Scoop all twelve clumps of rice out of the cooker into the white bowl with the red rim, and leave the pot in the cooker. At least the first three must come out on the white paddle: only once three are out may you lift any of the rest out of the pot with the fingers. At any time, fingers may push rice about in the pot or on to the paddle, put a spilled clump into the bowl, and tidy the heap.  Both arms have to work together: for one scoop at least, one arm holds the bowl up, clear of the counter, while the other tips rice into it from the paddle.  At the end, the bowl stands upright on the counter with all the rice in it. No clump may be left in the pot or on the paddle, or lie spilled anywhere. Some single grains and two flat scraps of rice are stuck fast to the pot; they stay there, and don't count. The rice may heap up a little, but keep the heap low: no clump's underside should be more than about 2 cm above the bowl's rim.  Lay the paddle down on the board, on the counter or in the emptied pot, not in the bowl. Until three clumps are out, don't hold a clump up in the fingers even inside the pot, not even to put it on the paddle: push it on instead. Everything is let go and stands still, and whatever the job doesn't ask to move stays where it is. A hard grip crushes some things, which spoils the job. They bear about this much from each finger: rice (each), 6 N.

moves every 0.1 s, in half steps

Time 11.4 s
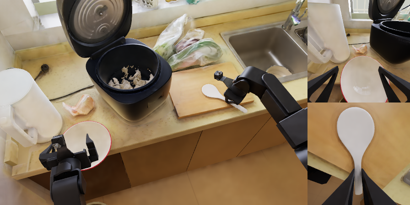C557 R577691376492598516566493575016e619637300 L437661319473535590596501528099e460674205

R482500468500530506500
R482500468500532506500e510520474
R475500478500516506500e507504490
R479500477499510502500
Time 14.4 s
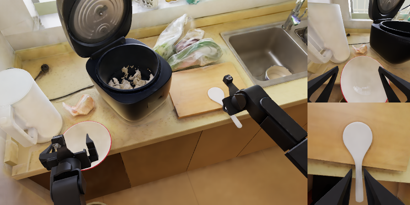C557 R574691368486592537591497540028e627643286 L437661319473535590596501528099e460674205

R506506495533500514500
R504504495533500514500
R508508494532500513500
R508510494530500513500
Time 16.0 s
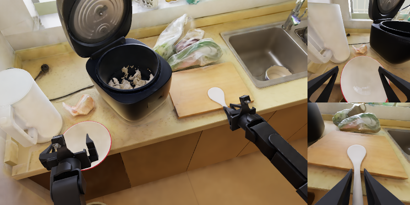C557 R574689369464540585592497540028e631652265 L437661319473535590596501528099e460674205

R500514494
R500510494
R501506496
hold
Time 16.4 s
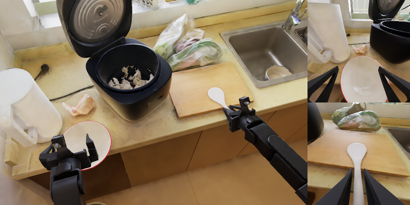C557 R574691369465540584592497540028e631652264 L437661319473535590596501528099e460674205

hold
hold
R500500500500500500473
R500500500500500500473
R500500500500500500485
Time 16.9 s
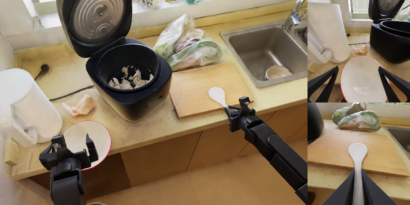C557 R574691369465540584592497540016e631652264 L437661319473535590596501528099e460674205

R500500500500500500485
R500500500500500500486
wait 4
R499474496 L496508484498494487460
R498446491 L492516471496486472460
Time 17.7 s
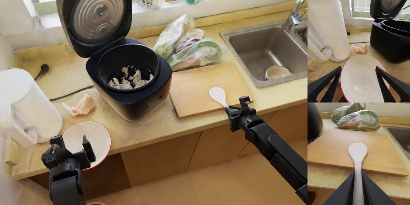C557 R574690368466542584592497539016e631652264 L436662318473538588595496531074e461674204

R474408482493496496490 L488514461497482468460
R454378478489492495490 L495516461497482466477
R436350484495488496490 L491514460497482468492
R429342488495488496490 L491512460497482468500
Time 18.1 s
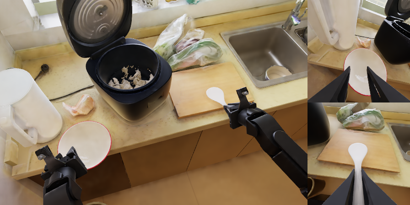C557 R568675362467557576591498541016e633650266 L434666311473548583587476543041e468675202

R426340489495486496490 L493514460497482466500
R426348483493486496490 L493514460497482466500
R429356479492488493490 L491514460497482468500e514500487
R427356479492486493490 L491514460497482468500e506498485
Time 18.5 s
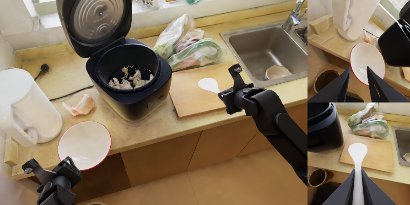C557 R556651358467569565589499546016e628645282 L433670303476557578572456554041e473675201

R409366482488484492490 L491514460496484472500
R394378486484484491490 L484512460496482472500
R375394493479484488490 L493506475499488481500
R375408499476484481490e455244676 L500498492502496494500e490498491
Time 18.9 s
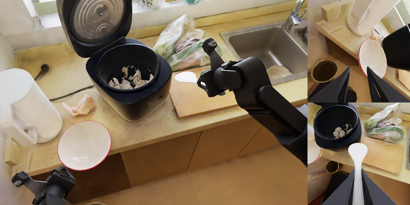C557 R533631353463580547583506556016e614628308 L430673297478563574559448562041e474675200

R398430508476486466490e434236643 L504496499e479498488
R395442509475490466490e397268605 L504496499
R382452503482490470490 L499494498
R374470489482488476490 L501494498
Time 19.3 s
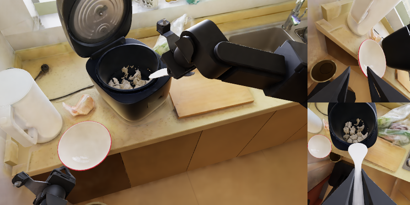C557 R510621351476593527577501563016e595589328 L431673297478563575558447562041e473675199

R381488480480490482490 L499498498
R389484487485492481490 Le478496489
R384474485484492483490e364410496 Le476496489
R381474488487492482490
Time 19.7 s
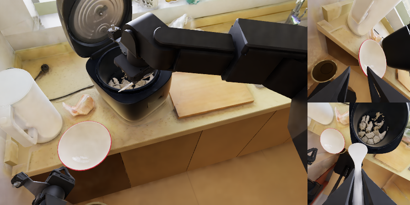C557 R486620344487599510571502570016e570576330 L430673297478563574559448562041e470675198

R432480503497498489490
R484488512501506496490
R519496520501506498490
R518494518
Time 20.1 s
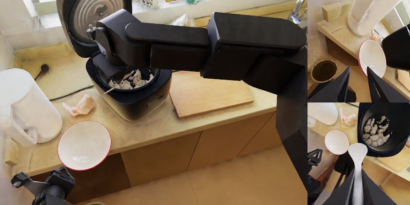C557 R478619343489599509570501571016e559571328 L431673297478563574559448562041e470675198

R515494515
R515494513
R512494510
R507492506
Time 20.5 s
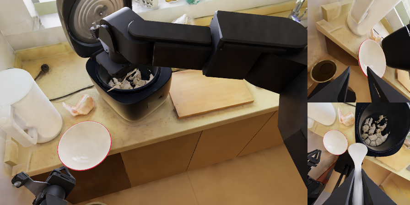C557 R480619345490599509571501570016e560571329 L431673297478563575559447561041e470675198

R501494502
hold
hold
hold
R509522540501518502490 L498512514
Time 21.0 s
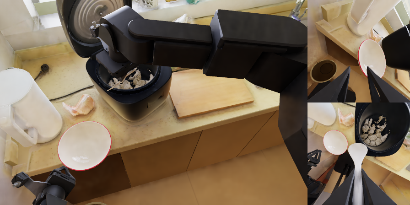C557 R480618346490599510572501569016e560571329 L431673297478563575559447561041e470675198

R516546582503534505490 L496524528
R519582587498546506490 L496538536
R517616570496548505490e480558503 L495542540
R502634530495542503490e469568499 L493540540
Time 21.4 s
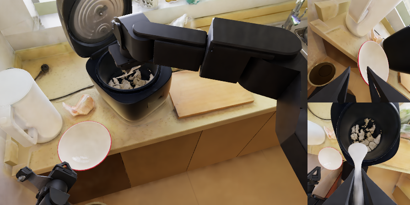C557 R484632362488598516590504543016e558578329 L429677303477562575560448561041e469675201

R490628505498538501490 L495538538
R471608500478516498490 L494534534e483500522
R469588508455498491490 L497532530e484500520
R486540527473506492490 L493528523
